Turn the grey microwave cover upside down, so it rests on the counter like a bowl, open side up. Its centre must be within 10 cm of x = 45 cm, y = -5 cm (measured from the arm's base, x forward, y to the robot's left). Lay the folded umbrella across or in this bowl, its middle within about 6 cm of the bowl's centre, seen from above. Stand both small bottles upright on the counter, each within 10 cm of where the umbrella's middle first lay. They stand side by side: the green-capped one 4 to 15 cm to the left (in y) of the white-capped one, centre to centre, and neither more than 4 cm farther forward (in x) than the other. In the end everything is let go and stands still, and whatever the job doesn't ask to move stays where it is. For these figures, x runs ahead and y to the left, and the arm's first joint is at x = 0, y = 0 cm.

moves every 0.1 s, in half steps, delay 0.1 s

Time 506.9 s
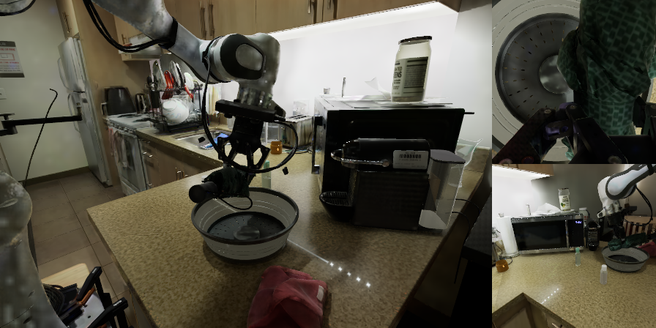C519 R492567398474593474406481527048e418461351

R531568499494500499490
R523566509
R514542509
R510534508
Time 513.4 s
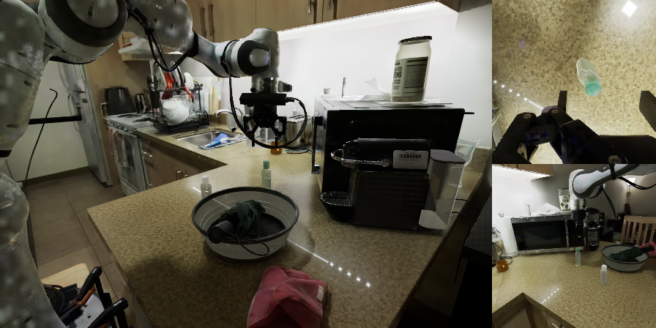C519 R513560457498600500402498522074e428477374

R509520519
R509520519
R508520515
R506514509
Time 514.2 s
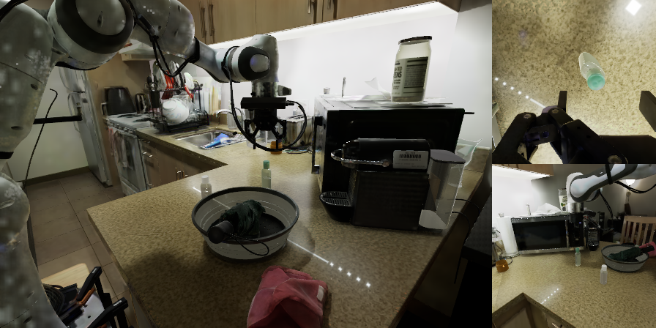C519 R514563460500600500402500522074e429479377

R497498495
R495500495
R495500495
R495500495
R497500495
R497500495
R495500495
R495500495
R495500495
R495500497
R495498497
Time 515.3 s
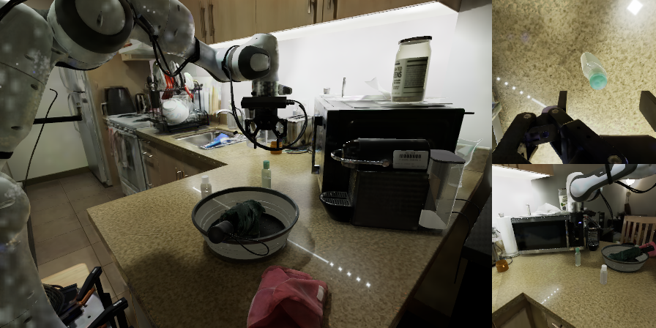C519 R515563460501600499402501522074e429479377

R497498497
R497498497
R497498497
R498498499
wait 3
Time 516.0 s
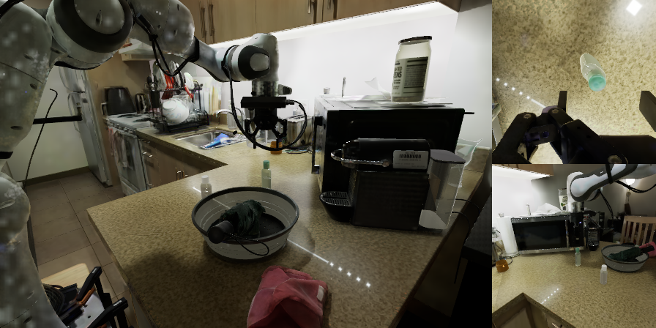C519 R514562459500600499402500522074e429479377

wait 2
R500516500
R500530500
R500556502
R503576505
R509594510
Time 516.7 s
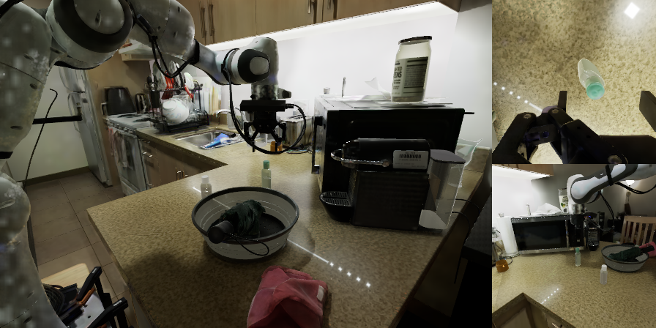C519 R513567458499600498403499522074e429479377

R511604514
R512580516
R514570515
R514562517506500499500
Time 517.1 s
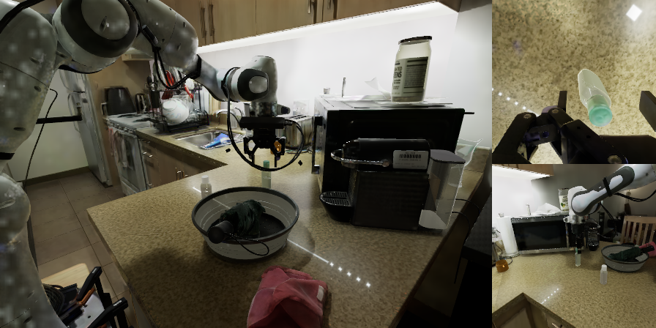C519 R513580457499600497402500522074e429481379

R514552517508500498500
R514546517508500498500
R514532517508498498460
R514522517506498499460
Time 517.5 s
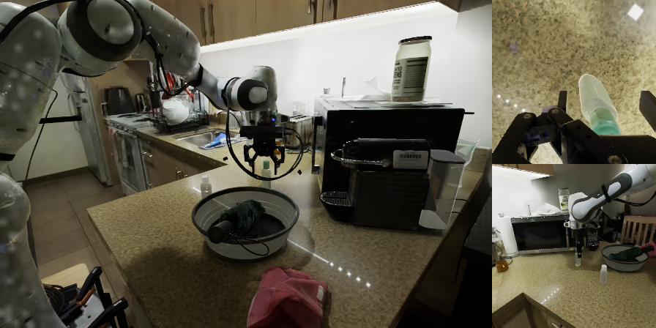C519 R513585457500600497403500523071e430482380

R514514517506498499460
R514512517506498499460
R514510517506498499460
R514510517506498499460
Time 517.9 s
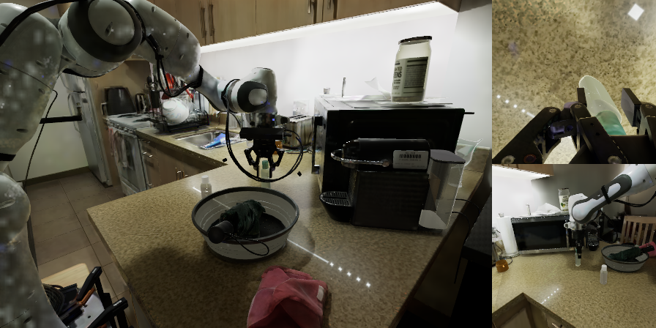C519 R513586457500600497403501523035e430483380

R514512515506498501465
R511510512504500501465
R510510508502500500466
R508510506
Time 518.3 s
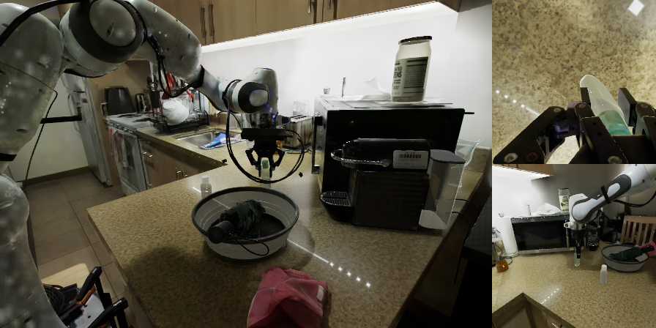C519 R514586459500600500402500522035e431483380

R506510507
R503510505
R503510505
R503490503
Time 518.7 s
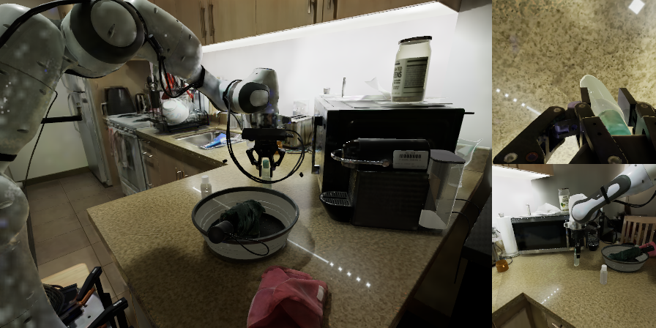C519 R514586459500600500402500522035e431483380

R503468503
R492434500
R479402497
R446404488
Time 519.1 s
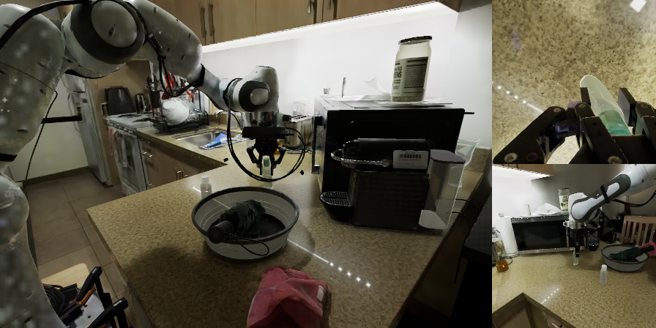C519 R515582461501600501402500522035e430482379

R417414479
R397434471494502501490
R410456466492504502490
R404470459492504500490
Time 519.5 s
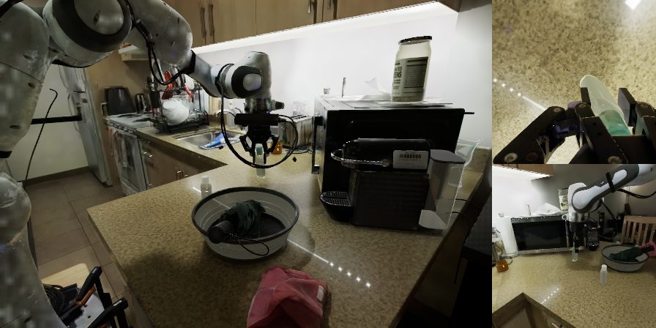C519 R505573462500600503402499520035e426477376

R401478456494506499490
R393480456493506497490
R411480462495506497490
R409478462497504497490
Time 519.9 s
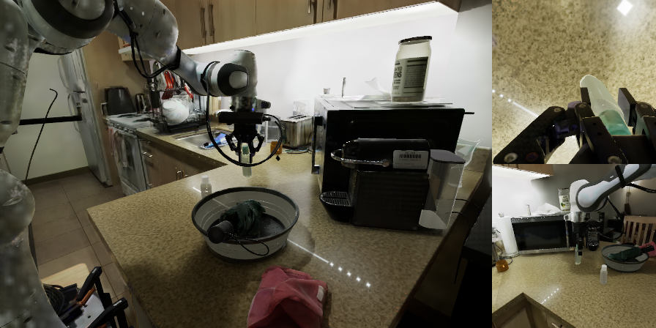C519 R493573460498600501402498520035e421471372

R406480461497504497490
R398480460497504497490
R415480463499506494490
R413480463499506494490
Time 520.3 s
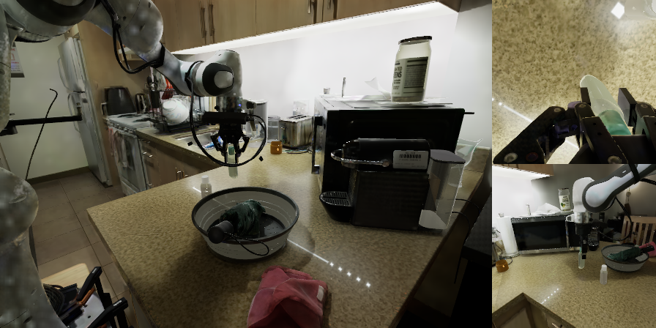C519 R481572459498600500402498520035e416467367

R408480460499506494490
R400480460499504494490
R417482464499504496490
R415482463499504496490
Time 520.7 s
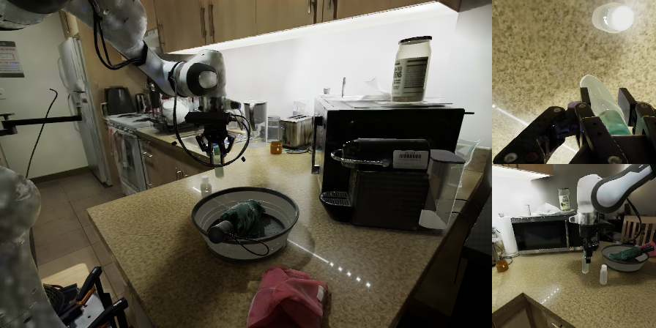C519 R468572458498600500402498520035e411463361

R415482461499506494490
R406482461499506494490
R422482465499506494490
R417482464499504494490
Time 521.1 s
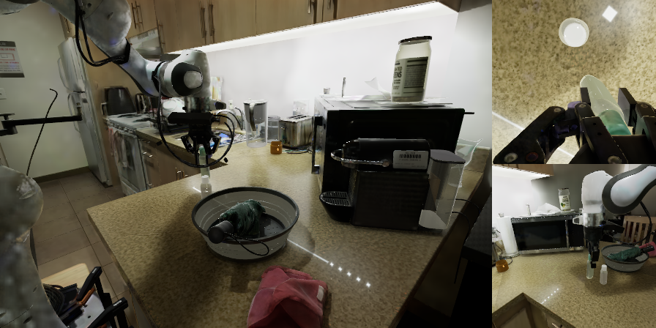C519 R456571456498600500402498520035e408461356

R417482464499504494490
R407484462499504494490
R426484466499506494490
R424484465501506494490
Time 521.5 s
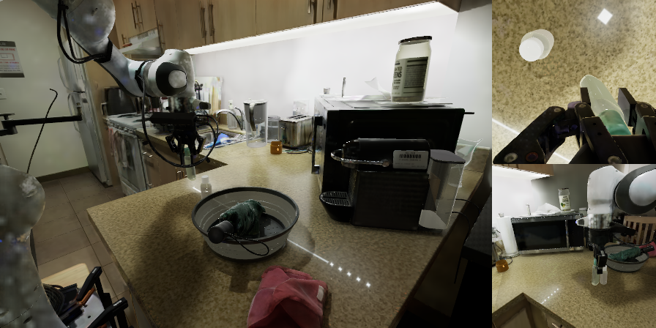C519 R444571455498600500402498520035e405459352

R421484463501506494490
R411484464501504494490
R426484466501504494490
R424484467501504494490
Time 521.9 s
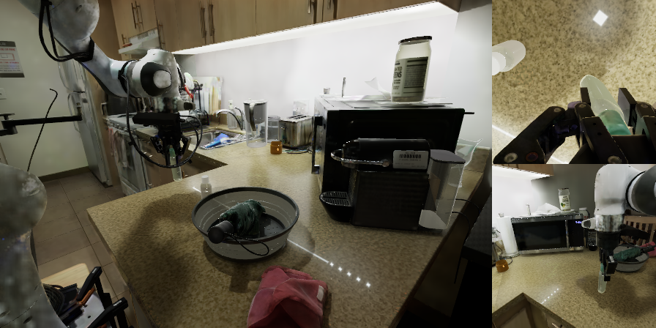C519 R431570453498600500402498520035e402458348

R424486465501506494490
R416486465501506494490
R432486467501504494490
R431498467501504494490
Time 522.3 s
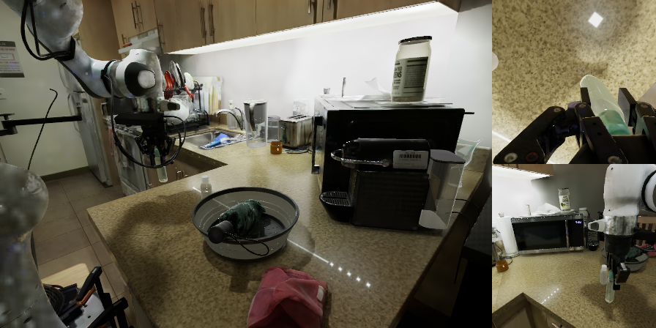C519 R419570452498600500402498520035e399457344

R431512467501504494490
R427522468501506494490
R444516470501506496490
R465526473501506496490
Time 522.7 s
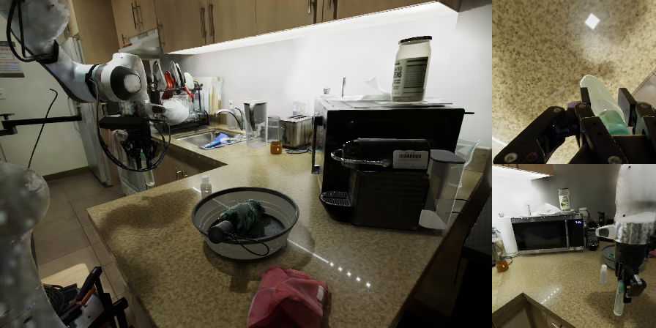C519 R408573450498600500402498520035e398456343

R484532477501506496490
R493536479501506496490
R494536483499504496490
R492532485
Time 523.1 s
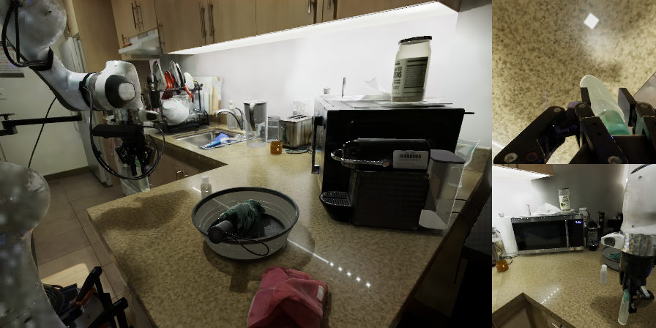C519 R407579449499600500402499520035e397457344

R493526489
R496522491499504496490
R498520490499506496490
R498518490499506496490
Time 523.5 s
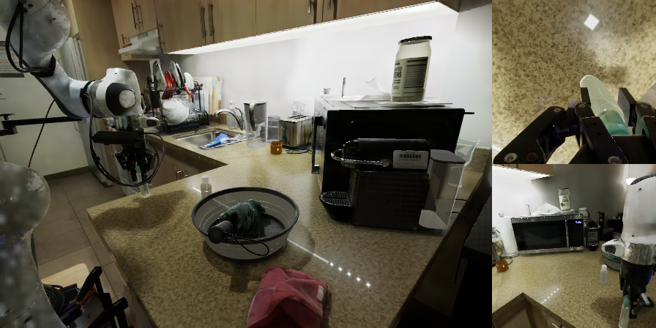C519 R406583448499600500402499520035e398457346

R498518490499504496490
R498516490
R498510490
R498504490
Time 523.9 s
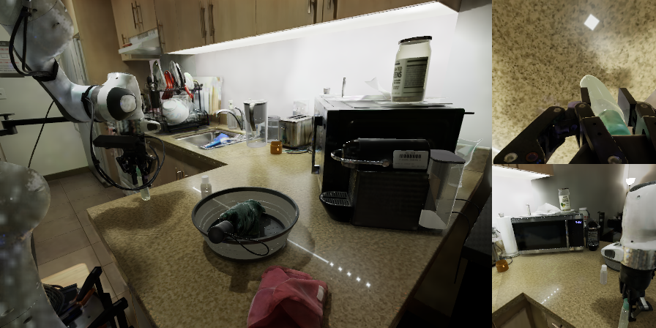C519 R406586449499600500402499520035e398457348

R498500490
R497500488
R497500488
R499500488
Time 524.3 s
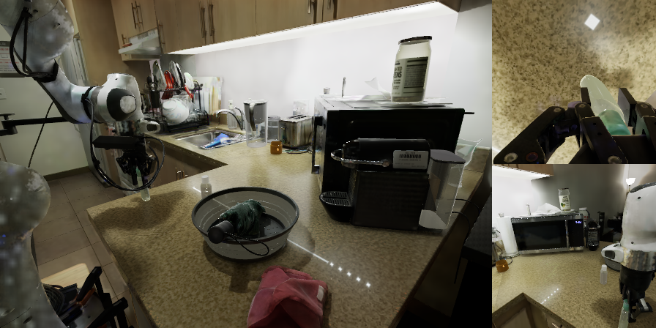C519 R406586449499600500402499521035e398457348

R499500488
R502500489
R502500491
R504500493
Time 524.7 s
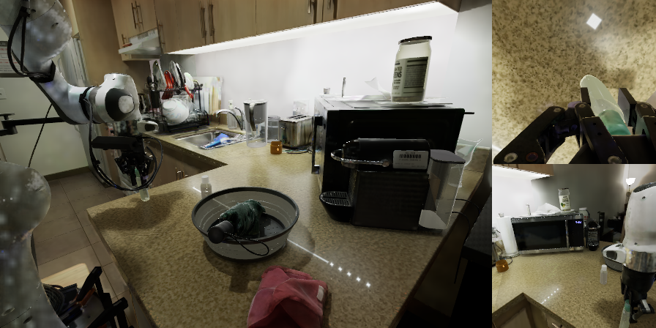C519 R405586448500600500402500522035e398457347

R505500495
R503500497
hold
hold
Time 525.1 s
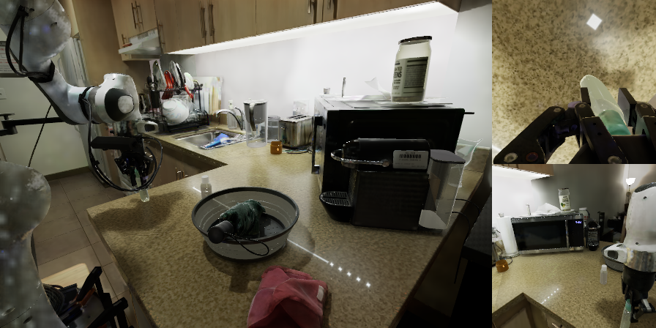C519 R406586447500600500402500522035e398457347

hold
R502500501500500500530
R502500501500500500530
R502500501500500500530
R501496504500500500521
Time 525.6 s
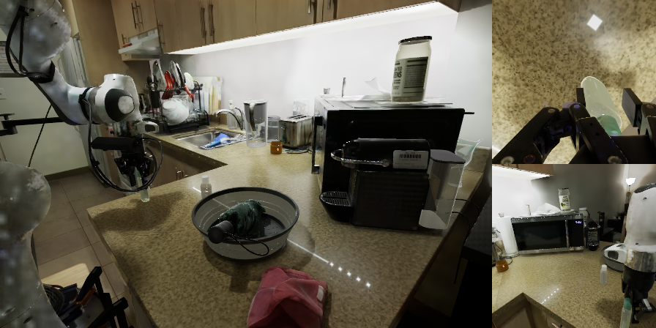C519 R406586446500600499402501522052e398457346

R497494507502500500512
R498494509
R497494507
R497494507
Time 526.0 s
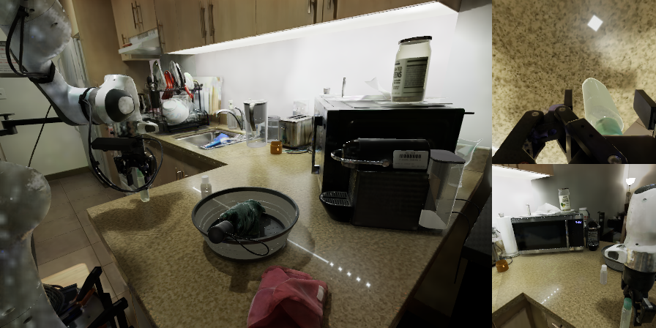C519 R406586446500600499402501522064e398457346

R497494507
R499496506
R499498504
hold
hold
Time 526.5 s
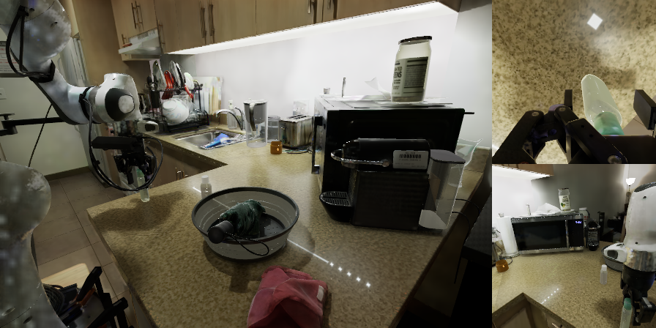C519 R406585447501600500402500522064e397457346

R498480500
R498460500
R498426499
R498398492
R500368490
R501350487
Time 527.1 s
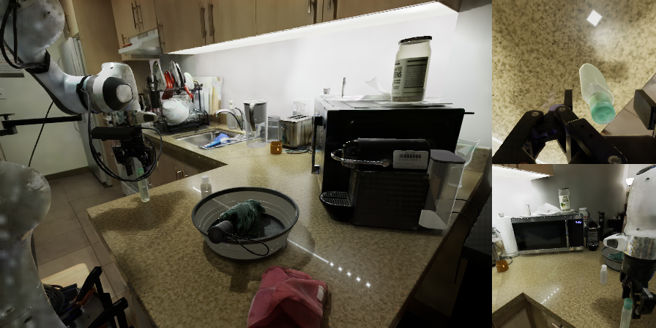C519 R406573449501600502402500522064e397456340

R531388482496500501512
R561432479496500501512
R587474477494500501509
R575500480492498502500
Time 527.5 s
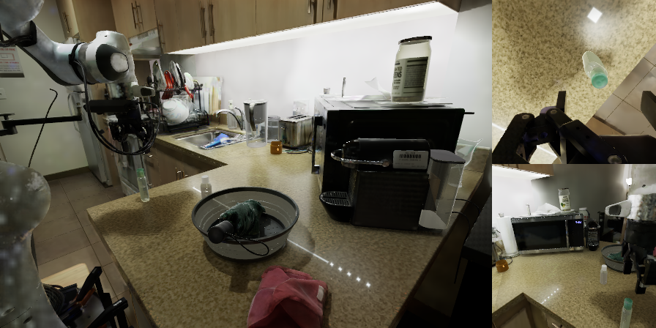C519 R411558448502600503403501524076e397455332

R580506481493496504500
R583506485493494504500
R593506484495494503500
R577506488494494501500
